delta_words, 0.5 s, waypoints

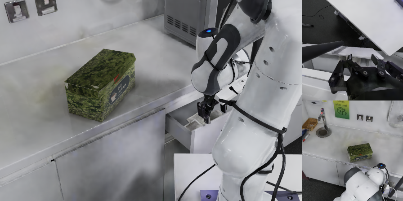R 228 821 1024, 17 98 5, -77 16 -61, 75. Camera 784, 0 59 81, 100 0 0

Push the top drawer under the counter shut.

R right 2 down 53 near 17 tipaway 2 cw 1 tipleft 1 open 1
